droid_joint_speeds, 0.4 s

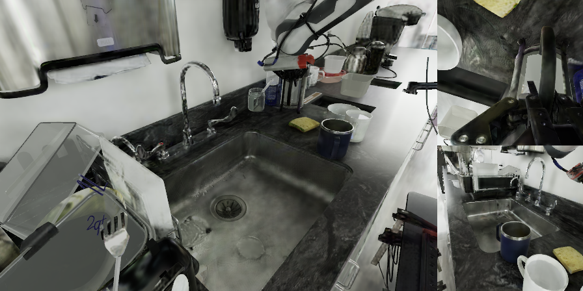R joints -21 33 -2 -86 -33 123 71, 639 -378 143, -6 -47 -88, 97 17 -16, 14. Camera 310 518 441, 53 -66 -53, -80 -60 -4

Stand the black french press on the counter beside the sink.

[0.04, 0.01, -0.05, 0.02, 0.04, -0.01, -0.03, 0.55]
